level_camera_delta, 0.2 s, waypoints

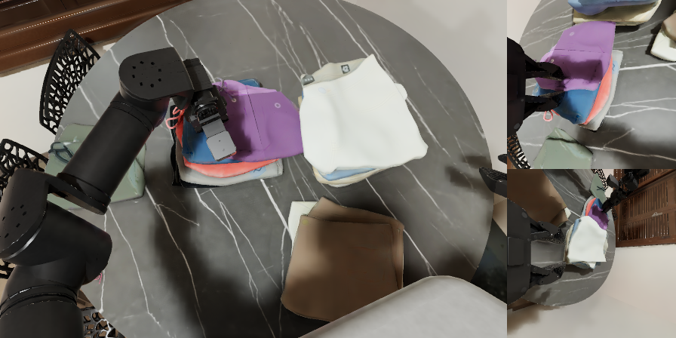R 446 555 262, -41 59 70, 86 0 50, 46. L -103 711 445, 0 96 27, -91 11 -39, 26. Camera 844, 0 91 42, 100 0 0

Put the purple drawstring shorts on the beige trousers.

R500500500500500500499 L500496500500500500474
